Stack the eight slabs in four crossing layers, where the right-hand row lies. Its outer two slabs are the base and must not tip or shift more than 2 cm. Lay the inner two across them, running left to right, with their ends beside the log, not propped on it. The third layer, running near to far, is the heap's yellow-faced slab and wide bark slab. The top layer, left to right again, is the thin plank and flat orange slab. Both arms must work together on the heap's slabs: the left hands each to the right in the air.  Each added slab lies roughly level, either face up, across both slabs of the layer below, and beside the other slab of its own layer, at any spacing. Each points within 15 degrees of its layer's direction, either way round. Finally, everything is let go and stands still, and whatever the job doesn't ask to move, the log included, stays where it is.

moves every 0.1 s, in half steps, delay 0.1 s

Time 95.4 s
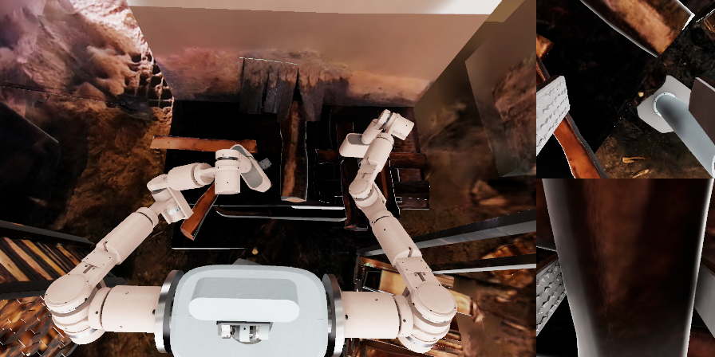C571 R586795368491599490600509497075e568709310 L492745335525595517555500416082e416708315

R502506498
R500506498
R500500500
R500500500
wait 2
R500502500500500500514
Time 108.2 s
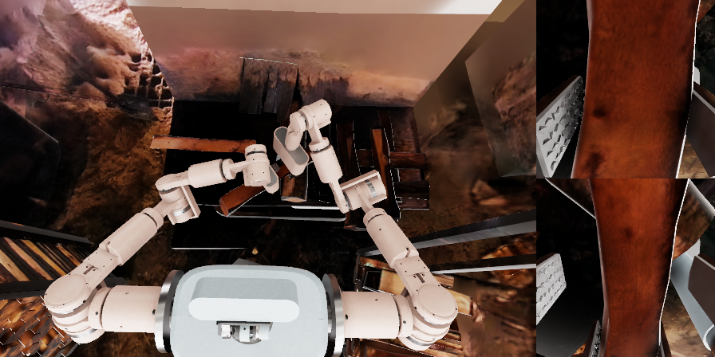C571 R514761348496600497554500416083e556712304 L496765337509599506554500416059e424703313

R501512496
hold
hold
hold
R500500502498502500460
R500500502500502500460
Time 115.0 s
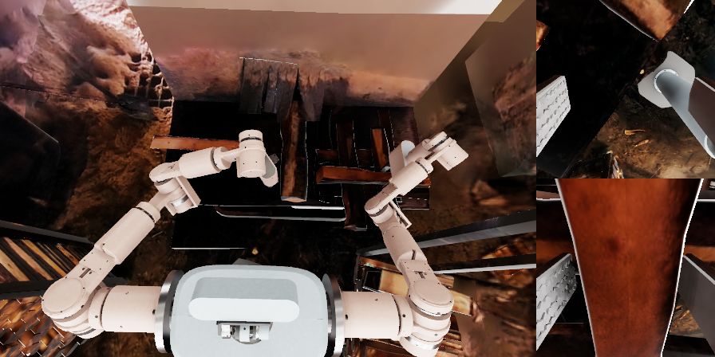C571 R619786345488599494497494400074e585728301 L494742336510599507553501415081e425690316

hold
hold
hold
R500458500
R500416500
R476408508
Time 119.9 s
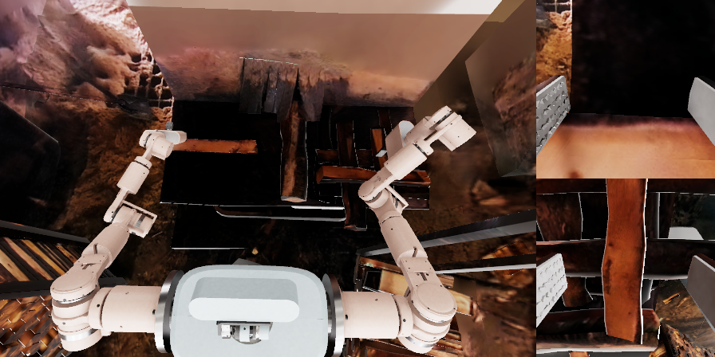C571 R603754348488599494497494400081e576713310 L390807409504586550600500493081e372735299

L496502477
L497504475
L495504473
L496504471
L497502475
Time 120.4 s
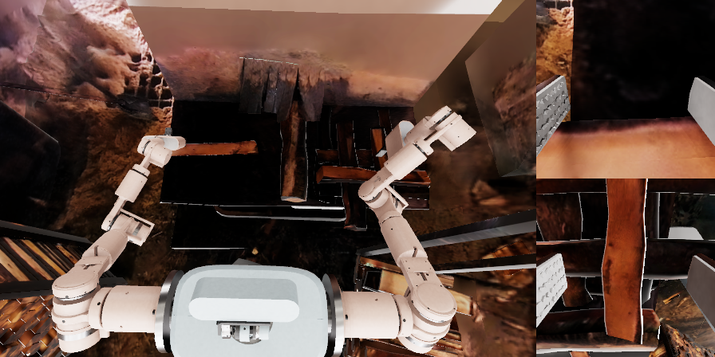C571 R603754348488599494497494400081e576713310 L390807403504586550600499493081e369740293

L497502475
L497502473
L496502471
L497502475
L498454487
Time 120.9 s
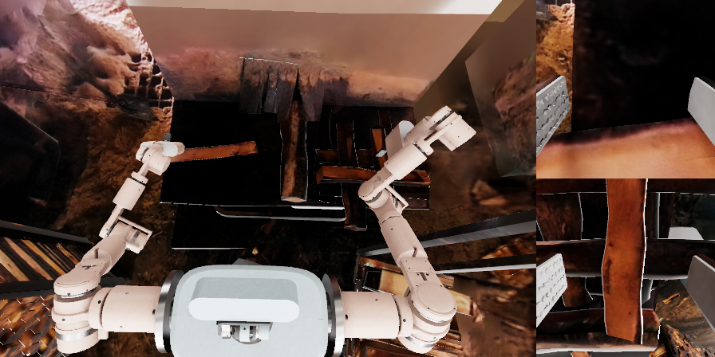C571 R603754348488599494497494400081e576713310 L389807396504586550600500493081e366743288

L499406496
L498412502
L499436504
L500468502
L500490502
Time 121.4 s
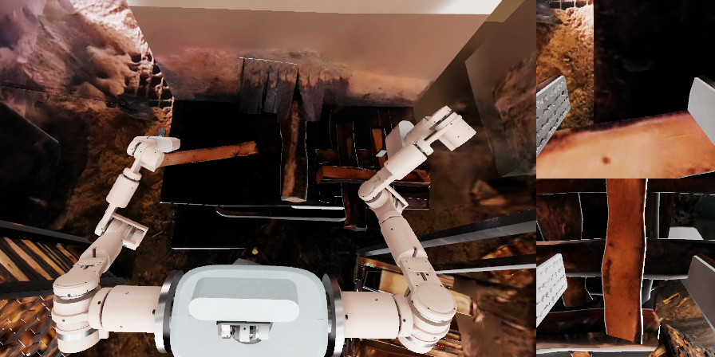C571 R603754348488599494497494400081e576713310 L389792394504587550600500493081e363741290

hold
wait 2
L498500502500502502500e500498502
L495500503500504502500e501498504
L491500504497506504500e505496505
L489502506497510507500e510494510
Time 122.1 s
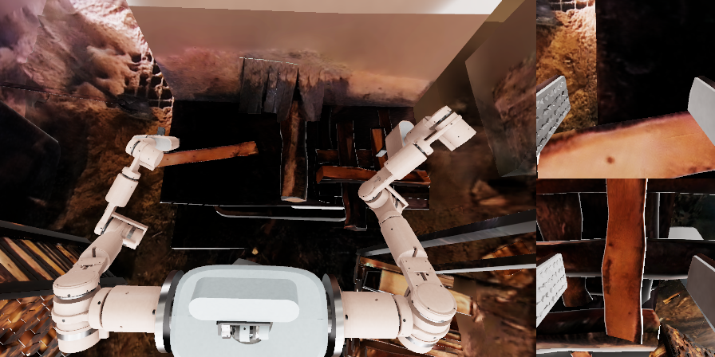C571 R603754348488599494497494400081e576713310 L388791395503587549600502491081e364740291

L484502507497512507500e512494512
L486504508495514507500e514492513
L486504509494516509500e517490518
L486506508492520509500e519490518
L489508504492524509500e521488518
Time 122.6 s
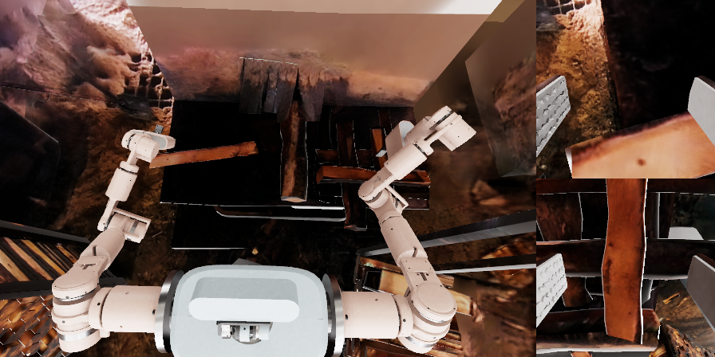C571 R603754348488599494497494400081e576713310 L383792397502589545597509476081e367738294

L493508503492526509500e523488519
L500512500491528506500e526484521
L506512499489530504500e526482523
L513512494489534502500e526482523
L520510492492536500500e528482522
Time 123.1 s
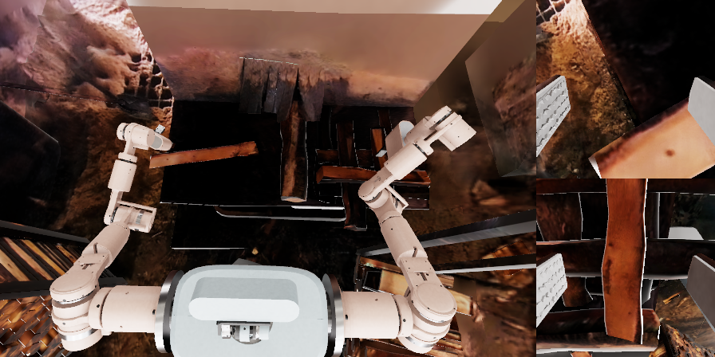C571 R603754348488599494497494400081e576713310 L382795396507593535585512450081e373735299

L527512489492536500500e529482520
L535512486492538498500e528480522
L542512484493540495500e528478522
L548510483493538493500e527478519
L552506482495538493500e527478519
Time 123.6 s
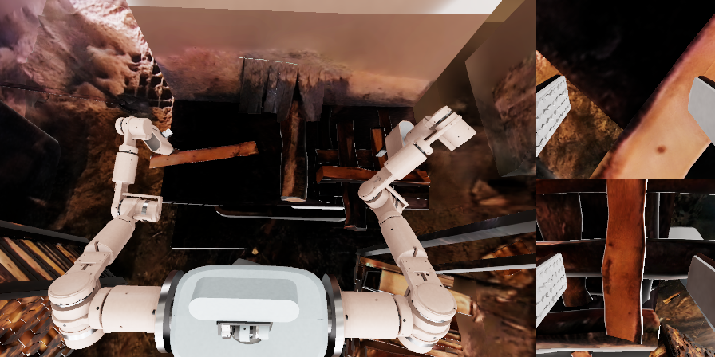C571 R603754348488599494497494400081e576713310 L390799392519595523561507421081e380730304

L555504480496538491500e527480518
L555504478498536489500e526480515
L555500480500534490500e522482512
L553498480500532490500e520482512
L548498483500528490500e518482512
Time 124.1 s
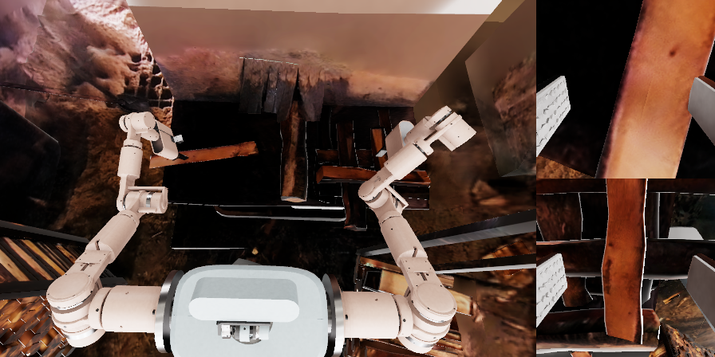C571 R603754348488599494497494400081e576713310 L404801387533594512531501405081e386726308

L543498486500524492500e514484511
L535496486502520492500e513488507
L526496491501514494500e512494502
L515498495500506498500e506496503
L506498499e502500500
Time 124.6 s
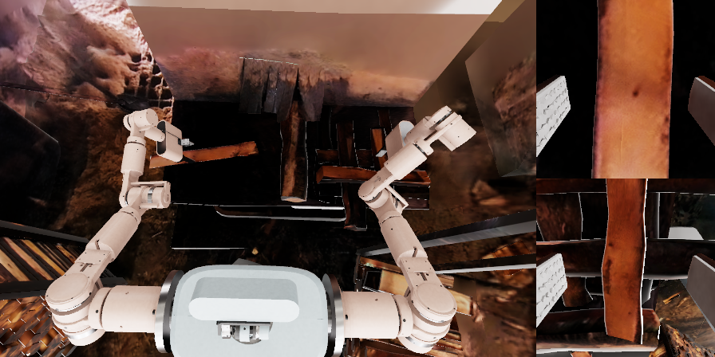C571 R603754348488599494497494400081e576713310 L413800383541591506514500401081e389722310

hold
hold
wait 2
L499512496
L500524492498502498500
L499522494
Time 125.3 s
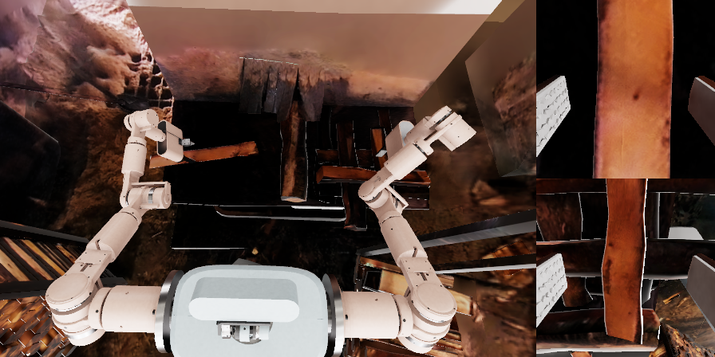C571 R603754348488599494497494400081e576713310 L414801383542591505512500401081e390723309

L498516498
L500518500
L500520500
L498520500
L500514502
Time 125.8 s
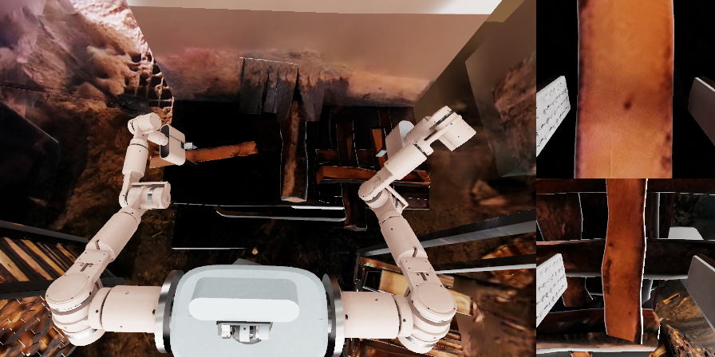C571 R603754348488599494497494400081e576713310 L414807382543590504512499401081e389723309

L500508502
L500502502502500500460e497506495
L498500500502500500460e497508495
L498500500500500500460
L500500500500500500460
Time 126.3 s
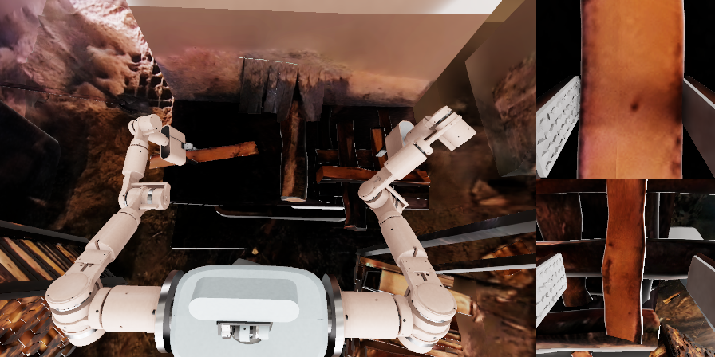C571 R603754348488599494497494400081e576713310 L414808382542590505512500401063e388723309

L500500500500500500460
L500488500
L500470502
L500456480
L500446459
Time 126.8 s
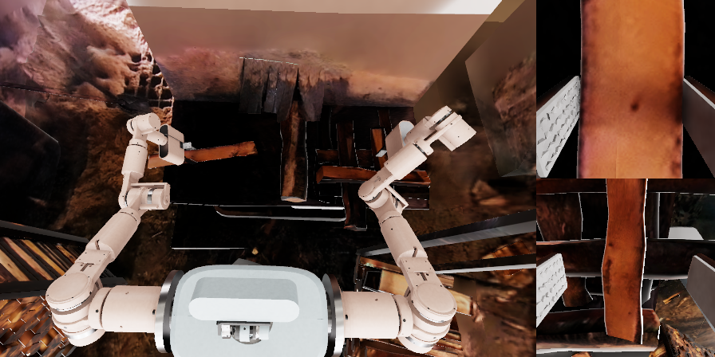C571 R603754348488599494497494400081e576713310 L413804382542591505512500401063e389724308

L501442453
L500446447
L499460461
L501472474e495518485
L502484488e489510492
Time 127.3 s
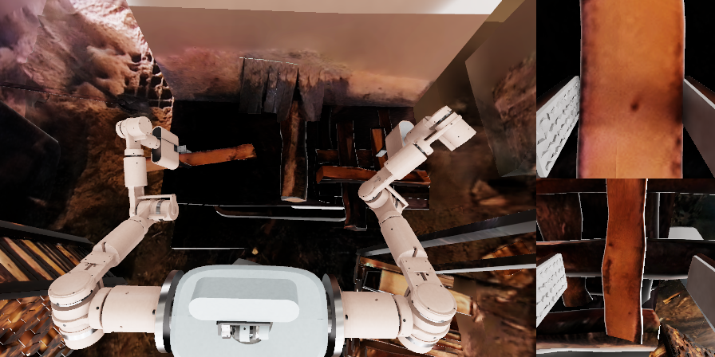C571 R603754348488599494497494400081e576713310 L413791371542591505512500401063e393734301

L499498496
hold
hold
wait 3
L504498503e500500500
L509492508502498502490e502498502
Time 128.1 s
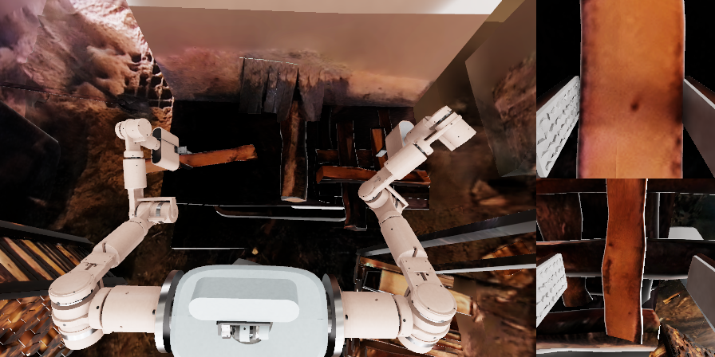C571 R603754348488599494497494400081e576713310 L414790369542590505512500401063e393735300

L517484516504496503490e501496504
L526476521504494503490e501494506
L536468525503494505490e502490509
L548458528507494505490e504488511
L560452528507492503490e504490511
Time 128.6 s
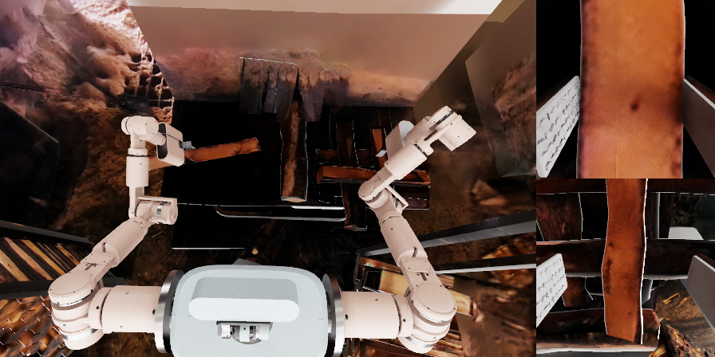C571 R603754348488599494497494400081e576713310 L419784374539592509518502402063e393733302

L571450524507492503490e506486513
L582448518507492503490e508486514
L592448510508492502490e508486514
L600448499508494500490e509486514
L607452486507496497490e509484514
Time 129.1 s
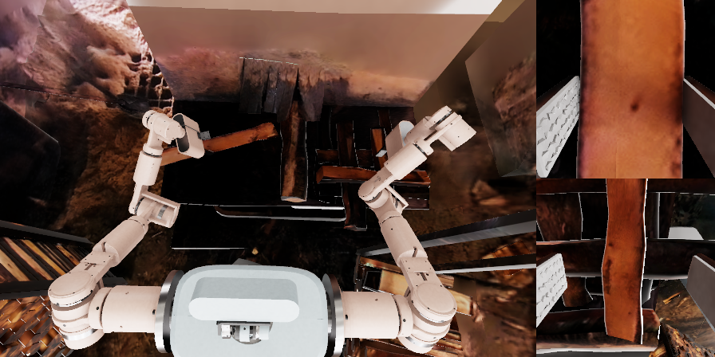C571 R603754348488599494497494400081e576713310 L440771379535592518528508404063e394730305

L609458472505496497490e511484514
L610464460503498496490e514482513
L610470448501500496490e514482513
L604478437500498498490e514484513
L596486427498498498490e514484511
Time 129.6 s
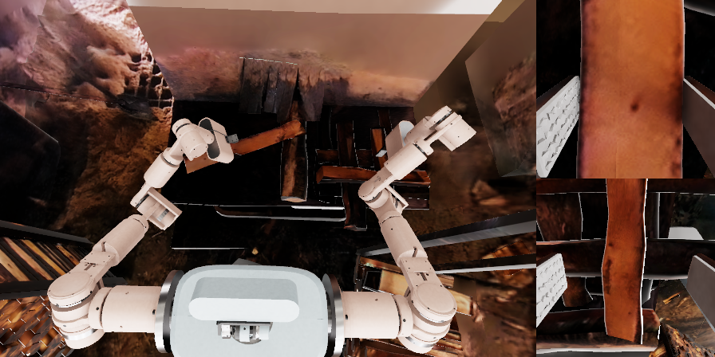C571 R603754348488599494497494400081e576713310 L468762369537590522533509406063e397726309

L587494421496502497490e515486509
L574500421494502499490e515488507
L562506420494502499490e513488507
L553508425494502499490e509490506
L539508434e509492504
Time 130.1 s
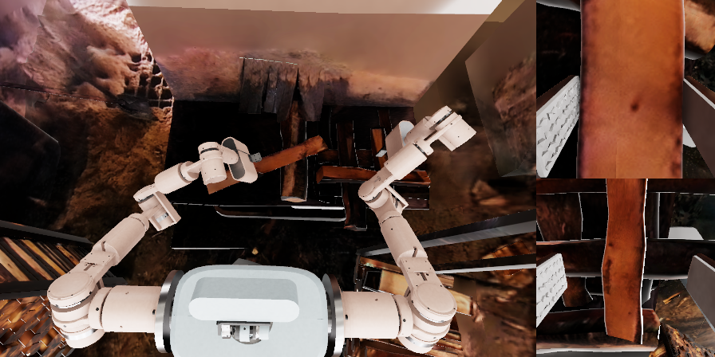C571 R603754348488599494497494400081e576713310 L489762348539591517535503406063e401722311

L528508448496500501490e507494503
L520508461e507494503
L510504478e504498501
L505500493e502500500
hold
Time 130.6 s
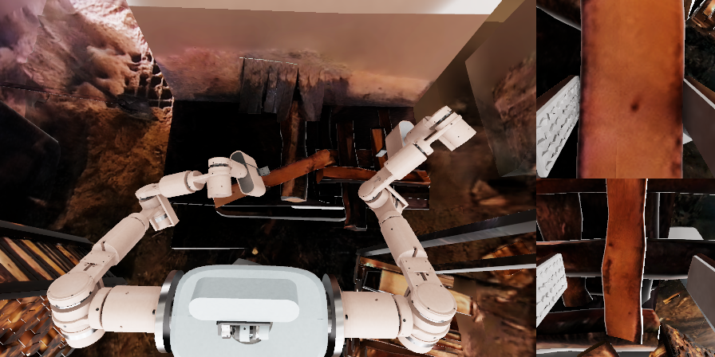C571 R603754348488599494497494400081e576713310 L494764337538591515535500406063e402721312

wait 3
R495498505e498500500
R478494518502496498500e492500498
R456490536507492495500e484500497
R431484550511488494500e476500495
R406482555511484494500e473500495
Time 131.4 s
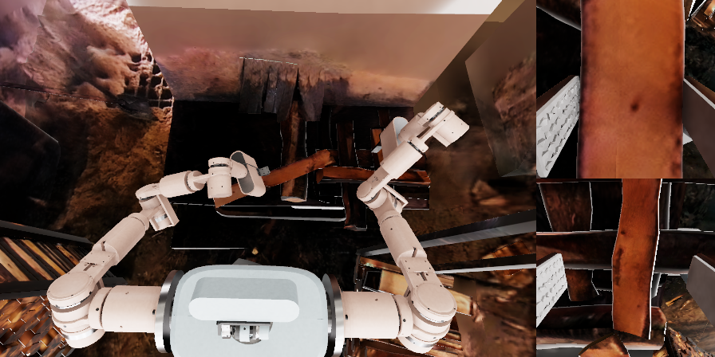C571 R597753353490599497500497400081e574713310 L494764337538591515535501406063e402721312

R383480555511482496500e469498494
R363482547513480496500e465498493
R347486533511478498500e463500491
R334492515506476499500e465498491
R330498493504478499500e465498489
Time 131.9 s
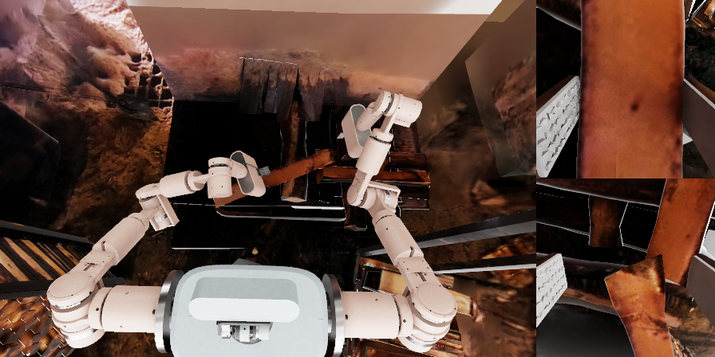C571 R563749364493600506515507401081e566712308 L495764337538591515535501406063e402721312

R337504470502478500500e468500488
R348512452498480500500e470500488
R367518442494484499500e474498489
R386522435494486499500e477498491
R411524436494488497500e481500492
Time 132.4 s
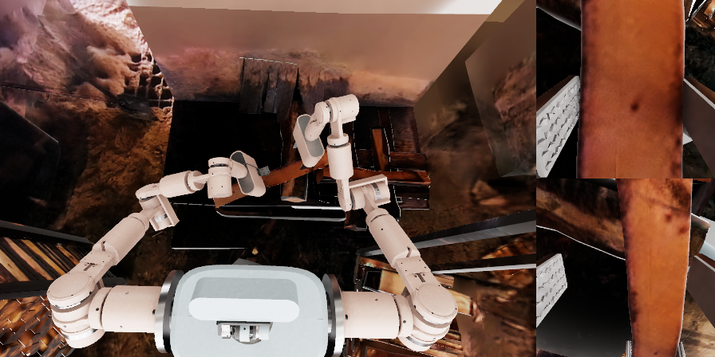C571 R524752354493600503529505404081e558712305 L494764337538591515535501406063e402721312

R432522442493490497500e483498493
R453516456494494497500e487496495
R474508475e494498499
R490504490e498498500
hold
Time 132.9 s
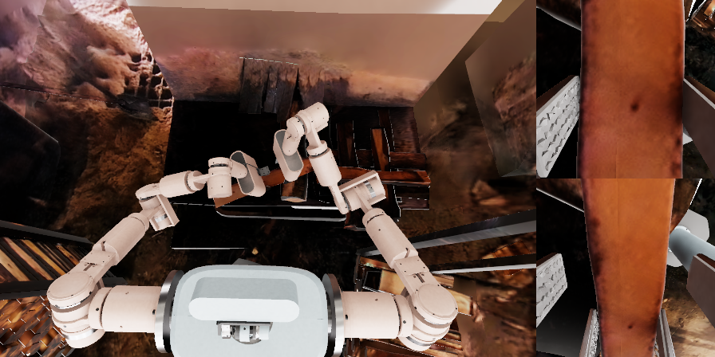C571 R511756343495600498534500406081e556713303 L495764337538591515535501406063e402721312

hold
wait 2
R500518502e500506498
R499554504e506526489
R502564502e507530487
R502536498e503516493
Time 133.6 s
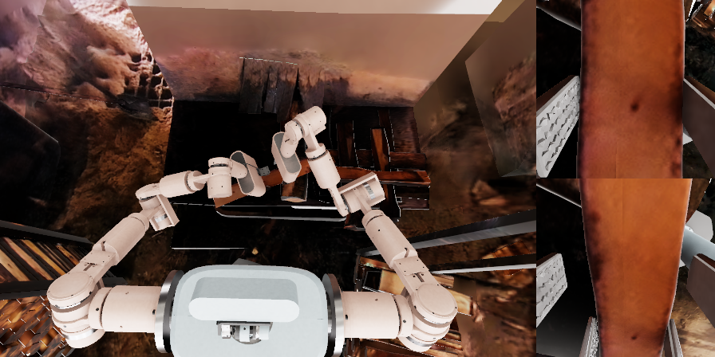C571 R509762343494600499535501406081e556715302 L495764337538591515535501406063e402721312

R502508498
hold
hold
hold
R500500500498500500460
R500500500498500500460
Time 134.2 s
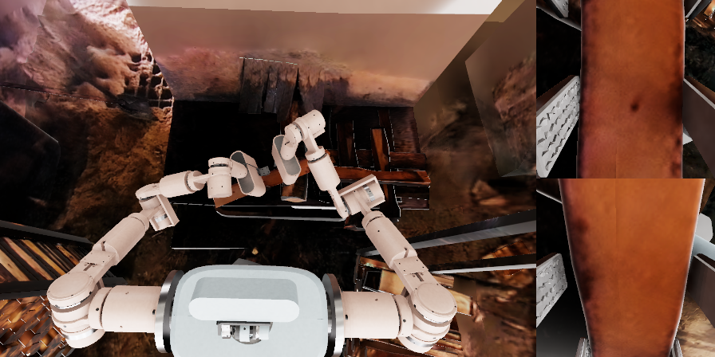C571 R510765343494600498535500406072e557717301 L495764337538591515535501406063e402721312

R498500500500500500460
R500500500500500500460
R500500500500500500460
hold
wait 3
L500500500498500500520
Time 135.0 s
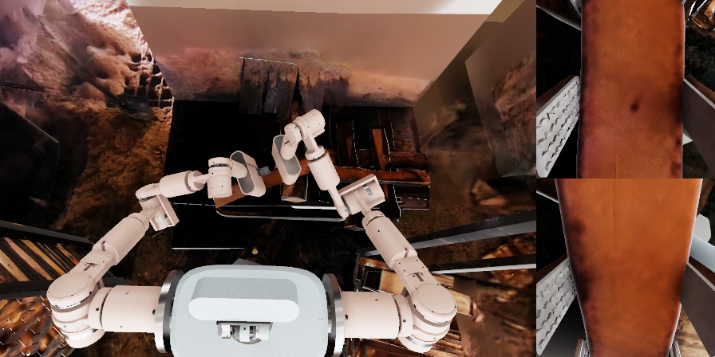C571 R510765343495600498535500406062e557717301 L495764337538591515535500406063e402721312

L498500500498500500520
L500500500500500500512
hold
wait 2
L485466495
L469434490
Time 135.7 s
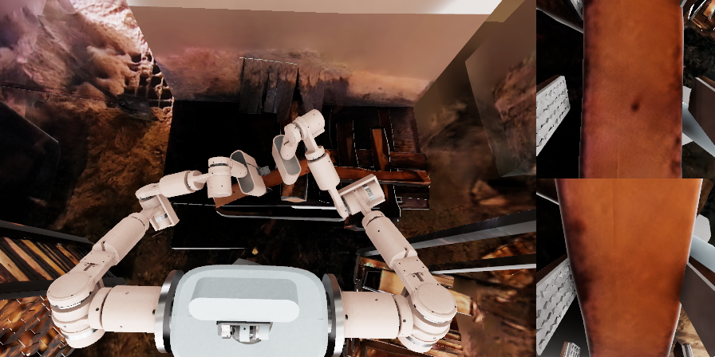C571 R510765343495600498535500406062e557717301 L494762337539591514534500406081e402720312

L465420491e502480511
L465420489e506478509
L475440491
L485456495
L492478498
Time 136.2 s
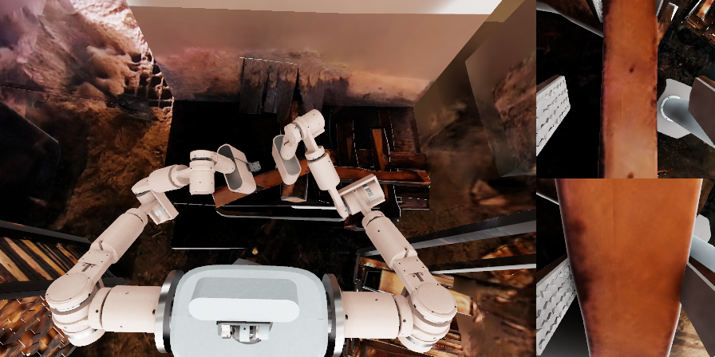C571 R510765343495600498535500406062e557717301 L486745335539591515534500406081e402715315

L498494500
hold
hold
R503500505e500498500
R510498520502504500490e502496502
R521494539504508503490e505494505
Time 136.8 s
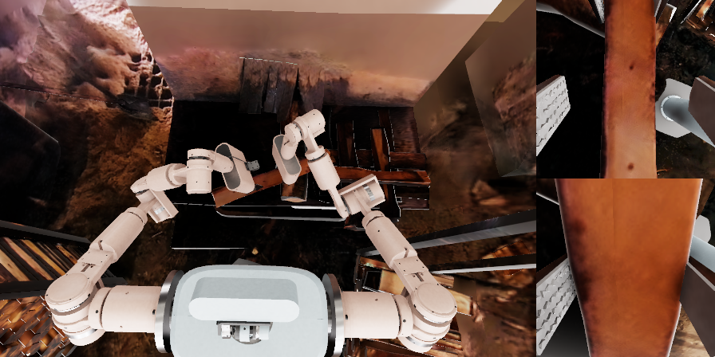C571 R511765344495600498534500406062e557717302 L486743335539591515534501406081e402714315

R536492558505512505490e509492508
R551490573506516503490e510490510
R568490582506518503490e511486514
R583490587507522503490e517486516
R603494587507524503490e521486516
